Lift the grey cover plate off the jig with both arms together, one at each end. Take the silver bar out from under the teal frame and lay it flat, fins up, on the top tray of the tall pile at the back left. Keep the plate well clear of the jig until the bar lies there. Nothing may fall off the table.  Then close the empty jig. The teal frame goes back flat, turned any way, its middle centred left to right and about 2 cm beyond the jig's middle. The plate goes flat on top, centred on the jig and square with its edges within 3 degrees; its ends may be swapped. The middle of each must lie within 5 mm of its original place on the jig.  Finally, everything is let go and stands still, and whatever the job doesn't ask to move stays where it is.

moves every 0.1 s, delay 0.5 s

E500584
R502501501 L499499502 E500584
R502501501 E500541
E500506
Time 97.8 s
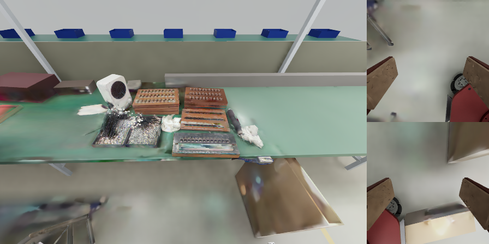C544 R604722248501597523600499503074e609621166 L400723245500598522600499502074e395621164 E500546

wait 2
R501484502501500503460 L512483509500500498460
R502467502501501507460 L524467519499500495460
R503461502502501508476 L529461523499501494479
R503461502502501508488 L529461524500501494491
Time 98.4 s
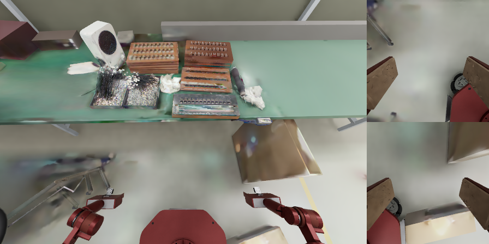C561 R602716248501597523600499503074e608615166 L399716246500598522600499502074e394615165 E500561

R503462501502501508495 L530462524500501494500
R503462502502501508500 L530462524500501494500
R503462501501501508500 L530462525500500494500
R503461502501501508500 L530463526500500495500
R502461502502501508500 L530463526500501495500
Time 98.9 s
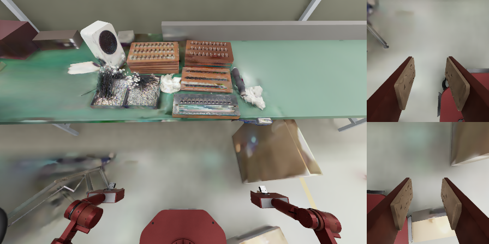C561 R603702250492596526600508502030e613612162 L408703254507598521600493502032e396616169 E500561

R502461502502501508500 L530462526499501494500
R503462501502501508500 L531462526499501494500
R503462502502500508500 L531463527500501494500e507503539
R502461502502500508500 L531464527500501494500e504501541
R502461503502501508500 L530464528500501495500
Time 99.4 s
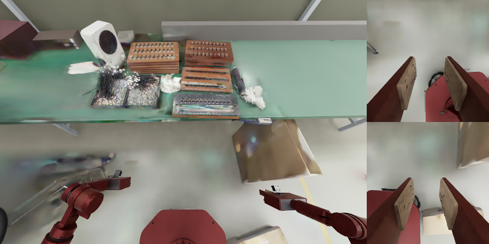C561 R604682251477593529597524500027e622607159 L423683267517596520598483501030e401620181 E500561

R502461502502501508500 L530463528500501494500
R503461502502501508500 L531464528500501494500
R503462502501501508500 L531465528500500494500e505491544
R502462502502501508500 L531464528500501494500e500489545
R502461503502501508500 L529465528500501495500
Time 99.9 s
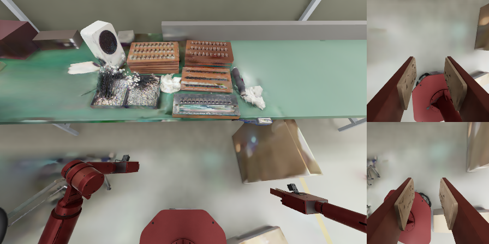C561 R605661252464587533592538500027e630602157 L439664280528594519596472500030e407621202 E500561

R502461502502501508500 L531465529500501495500
R502461502502501508500 L532465529500501494500e505481542
R502461502502501508500 L532465529500501494500e500479542
R502461503502500508500 L530467529500501495500
R502461503502500508500e516490506 L531466530500501495500
